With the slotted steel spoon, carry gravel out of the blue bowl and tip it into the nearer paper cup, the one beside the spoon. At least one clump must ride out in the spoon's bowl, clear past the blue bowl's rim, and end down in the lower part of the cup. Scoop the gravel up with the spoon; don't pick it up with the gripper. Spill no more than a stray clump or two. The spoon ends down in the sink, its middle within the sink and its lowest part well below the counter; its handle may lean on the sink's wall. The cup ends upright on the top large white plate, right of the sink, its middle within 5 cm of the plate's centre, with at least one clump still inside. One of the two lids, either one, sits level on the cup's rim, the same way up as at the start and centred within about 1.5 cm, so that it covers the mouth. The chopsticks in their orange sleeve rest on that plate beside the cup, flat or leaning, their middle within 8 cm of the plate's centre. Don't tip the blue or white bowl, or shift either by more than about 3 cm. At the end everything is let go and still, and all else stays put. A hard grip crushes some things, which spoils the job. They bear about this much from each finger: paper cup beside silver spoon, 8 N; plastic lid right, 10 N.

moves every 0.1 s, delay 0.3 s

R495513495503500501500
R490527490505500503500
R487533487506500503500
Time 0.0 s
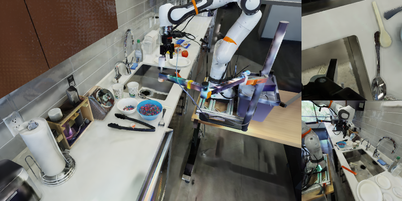C537 R528642548509595470441480422088e636545546

R486539485507501503500
R484541484508502503500
R483542484508502504500
R483543484509502504500
R483543485509502504500
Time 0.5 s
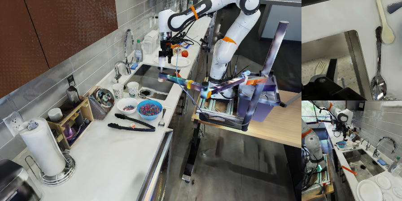C537 R525651544506597475443483420088e633545546

R483542486509502504500
R483543487509502504500
R482543487509502504500
R482543486509502504500
R481543485509502504500
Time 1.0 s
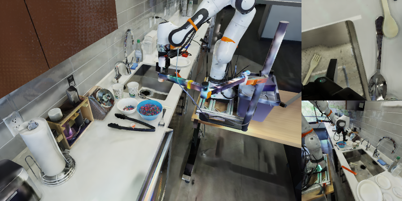C537 R519667538500599485443488419088e623544546

R481544485509502504500
R481542487508502504500
R484531491505502503500
R485526493504502502500
R484521494503502502500
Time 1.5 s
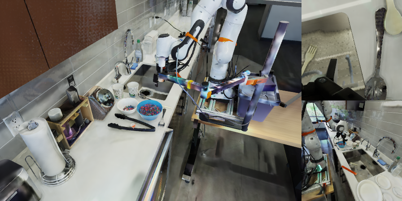C537 R514683532495600497443495418088e609545547

R483518494503502503500
R485516494502502502500
R486514495502502502500
R487512496502502502500
R488510497502501502500
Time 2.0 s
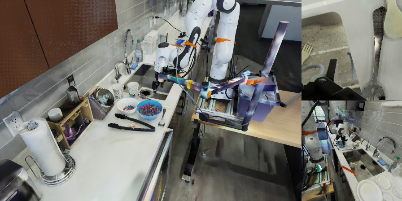C537 R511693529493600503443499418088e597547550

R489509497
R490509497501501502500
R490508496
R491506497
R492503498
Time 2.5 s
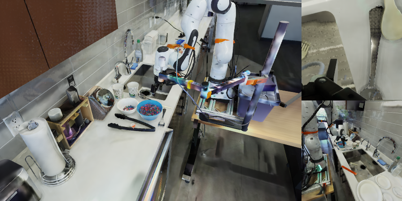C537 R509697527492599506443500418088e591549551

R493501499
R493499500
R494499500
R494499500
R495500500
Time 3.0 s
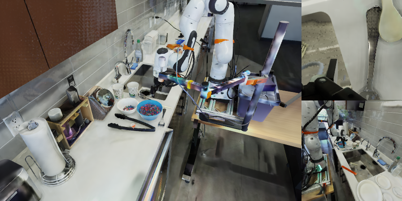C537 R509699526492599506443500418088e588550552

R497500500
hold
hold
hold
hold
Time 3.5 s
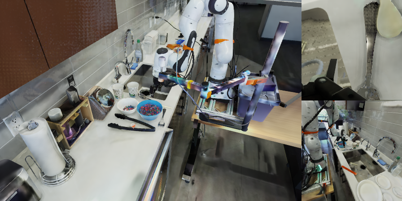C537 R507699526490599506442500418088e588551552

R498502501501500500460
R497505502501500500460
R496506502501500500460
R496507502500500500460
R495508502500500500466
R495507502500500500475
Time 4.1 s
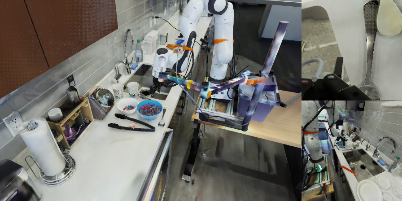C537 R506699527490599507442500418072e587551552

R495507502500500500484
R494507502499500500494
R494507502
R494507502
R494508503
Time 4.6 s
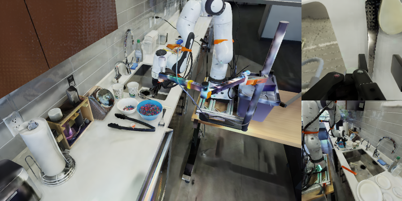C537 R505702528490599508442500418033e584553553

R495507502
R495507502
R494507502
R494506501500499500500
R494507502
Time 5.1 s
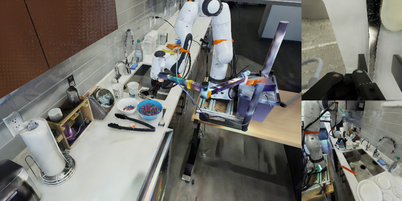C537 R503704529490599507442500418034e581554554

R494507502
R495507502
R494507502
R494507501
R494506501
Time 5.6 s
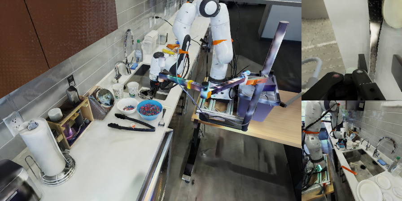C537 R501707530490599507443500418034e578556554

R494507501
R494507501
R495507501
R496508501
R497509500
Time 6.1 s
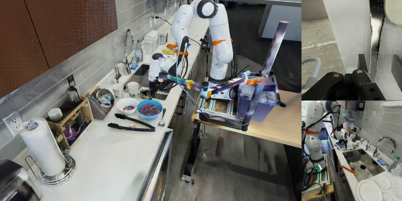C537 R500709531490599507443500418034e575558555

R498508500
R498508499
R498508499
R498506499
R498505499
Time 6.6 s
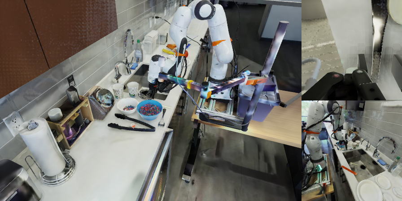C537 R499713532490599507443500418034e572560555

R498505499
R498505500
R499506500
R499506500
R499508499
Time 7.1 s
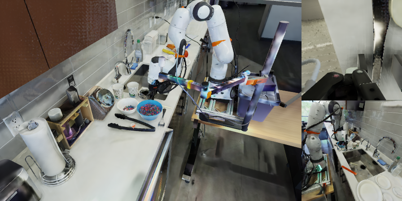C537 R499715532490599507443500418034e570561555

R500500500
hold
hold
hold
R500499500
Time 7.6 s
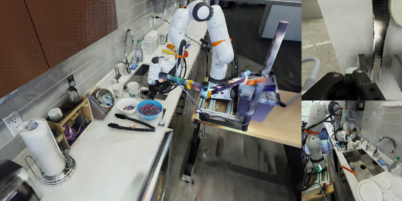C537 R498715532489599507443500418034e570562554

hold
R500499500500500500466
R500499500500500500466
R501499500500500500468
R501500500500500500477
R502500500500500500487
R502500500500500500490
R502500500500500500490
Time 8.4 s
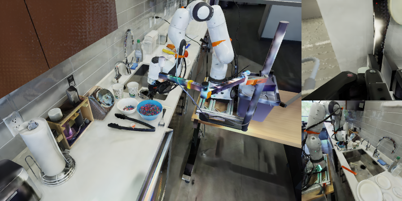C537 R498715532489599507443500418011e570562554

R502500500500500500490
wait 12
R507497502
R512494503
R516474504
R517453505
R515433500498500500490
R513420499498499499490
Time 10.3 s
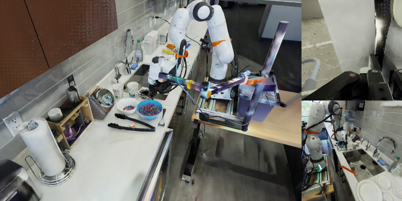C537 R500715532490599507443500418009e572560554

R513424483493500496490
R514433468488502493490
R512450459485502492490
R507464457484502491490
R502472457484502491490
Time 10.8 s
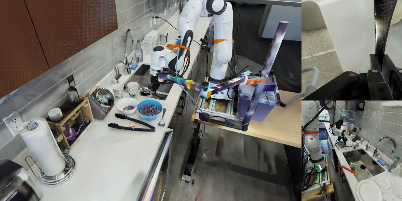C537 R504696526493600498439494421009e587551553

R498476456483502491490
R495476455482502492490
R494475453482502492490
R494475451481502491490
R494476449480503491490
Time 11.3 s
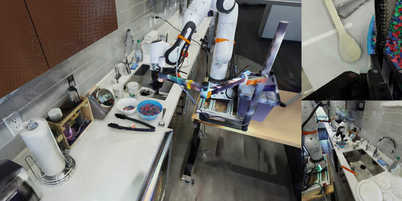C537 R509685509503597478433485427009e595548549

R493476449478503491490
R493477449477504492490
R492480454475504493490
R492482458473505495490
R492485466472506497490
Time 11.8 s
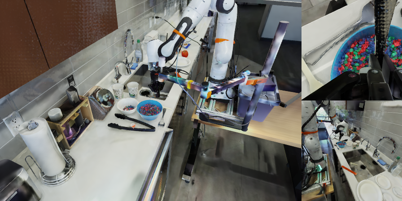C537 R510679492510589456426478437009e594548548

R492487472471507498490
R492489476471507499490
R493490479471507500490
R494491480471507500490
R495490480471507501490
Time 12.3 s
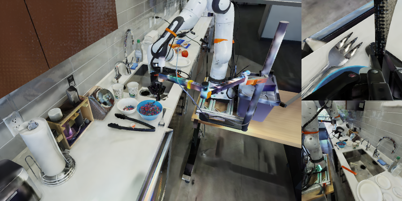C537 R510675479509571430418465455009e589550551

R494491480471507501490
R494491481471508502490
R493499487473506502490
R492507494475504503490
R491511498481502503490
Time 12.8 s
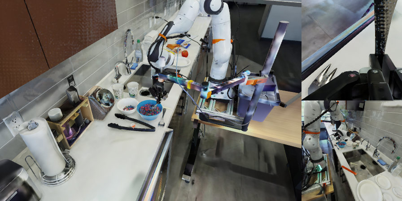C537 R511675473501544410413456477009e580555556

R488512499486501503490
R485511499494501503490
R485509498501500502490
R488509498510500502490
R490511500517499501490
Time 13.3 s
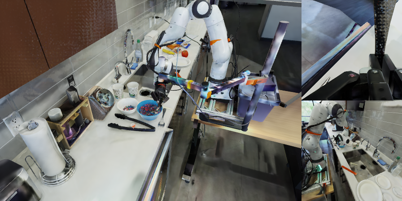C537 R512682472497525403412453491009e569563564

R492513502522499500490
R493513505525499499490
R495512509526499498490
R496511512526499498490
R496509516525500498490
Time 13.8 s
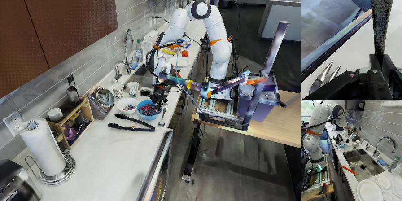C537 R510688472496537407413454485010e568564562

R497507520524500498490
R498505523524500498490
R498504525524501498490
R498502525523501498490
R499500524523501499490
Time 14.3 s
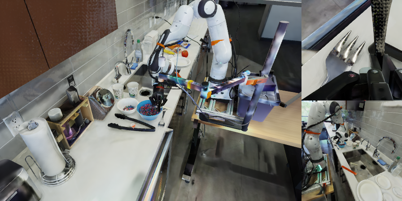C537 R510694475499563422412462471009e573559554

R498498517523501499490
R498496510524501499490
R497496503525502499490
R497495498525502500490
R496489494524502500490
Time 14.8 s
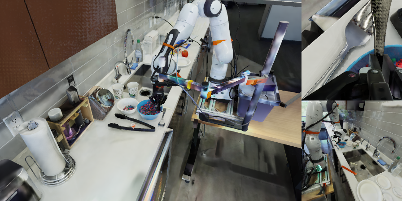C537 R511698482502582443411475461009e578556548

R495483492524502500490
R494477491522501500490
R492472492522501499490
R486464503515500499490
R481458514509500499490
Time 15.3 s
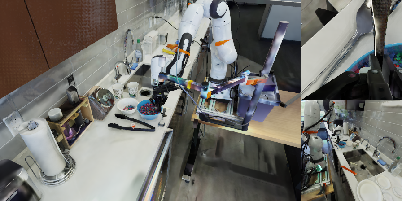C537 R511698482503596472411490455009e582555540

R476450526504498499490
R473444535502497499490
R472451540501494499490
R472460542501492499490
R475471537500492499490
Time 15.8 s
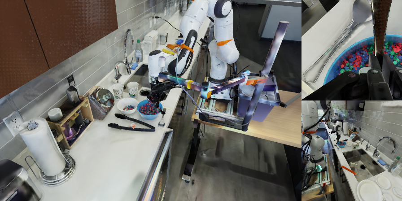C537 R507688483505599486411498454009e586553539

R475482536500492498490
R474488536499491498490
R474491533499491498490
R471493534499491498490
R470495533498492497490
